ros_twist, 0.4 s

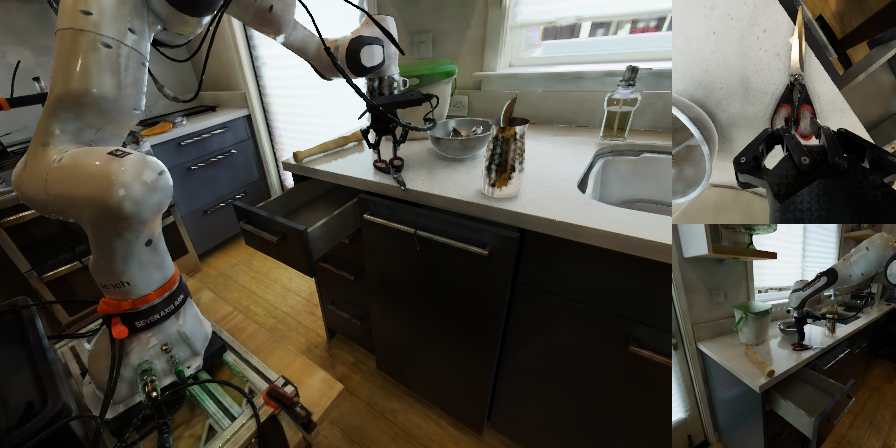R 677 -40 34, -2 -2 -100, -74 67 0, 42. Camera -81 -571 368, 60 62 -50, 66 -74 -13

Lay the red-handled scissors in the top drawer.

twist: {linear: {x: 0.000, y: 0.001, z: -0.021}, angular: {x: 0.01, y: -0.01, z: 0.00}}
gripper: {position: 0.042}
